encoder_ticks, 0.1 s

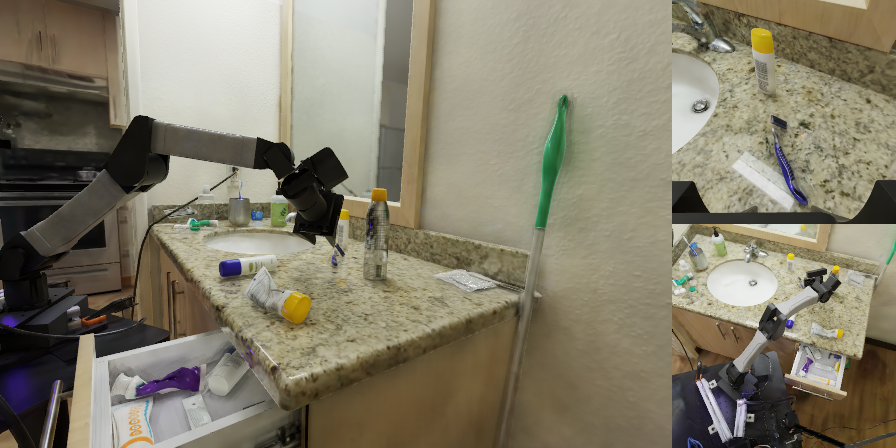R joints -10 141 134 -49 -53 -49, 577 12 66, 47 73 -50, 83 -55 -1, 46. Camera 438 -722 226, 22 96 -15, 98 -22 4
1930,3656,3573,1494,1443,1489,46

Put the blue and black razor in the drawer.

1990,3727,3642,1555,1484,1559,46
